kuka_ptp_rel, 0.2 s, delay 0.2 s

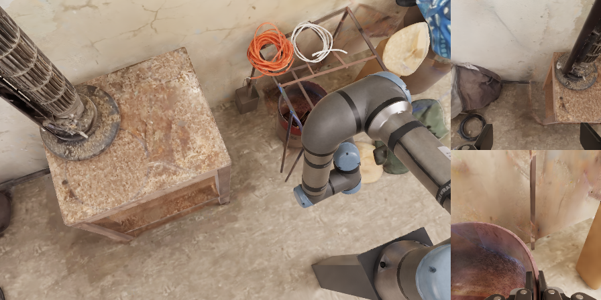R joints -87 -206 -80 65 69 19, 539 -559 -387, 72 -32 -61, -42 -91 -3, 8. L joints -44 -53 -111 -85 71 42, 370 424 511, 47 1 -88, 0 -100 -1, 88. Camera 166 -10 1050, 24 -10 -97, -38 -93 0

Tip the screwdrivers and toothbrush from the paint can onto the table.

R: PTP_REL {A1 -0.21, A2 -1.18, A3 -2.56, A4 3.06, A5 0.37, A6 -0.36}
R: GRIP(0.1)
